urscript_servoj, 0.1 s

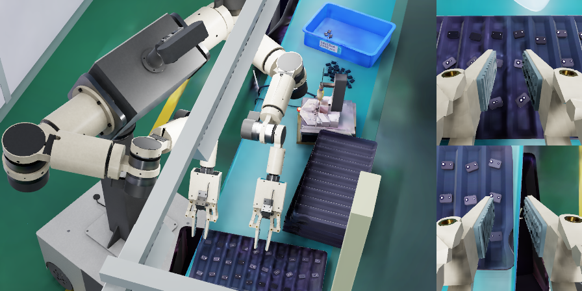R joints 24 122 150 63 82 -94 -18, 499 -147 102, 23 -45 -86, -89 -45 0, 27. L joints -35 103 16 -57 -92 35 -10, 661 -67 101, 30 -61 -73, -90 -44 0, 23. Base. Head 0 60. Camera 1329 -1067 1761, -44 53 -72, 77 64 0
servoj([0.4142, 2.1261, 2.6235, 1.1075, 1.4377, -1.6347, -0.3138]) # right
rq_move(165) # right
servoj([-0.6029, 1.8033, 0.2734, -1.0014, -1.6036, 0.6023, -0.1790]) # left
rq_move(177) # left
set_base([0.000, 0.000, 0.0000])
set_head([0.0003, 1.0459])

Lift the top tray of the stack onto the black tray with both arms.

halt
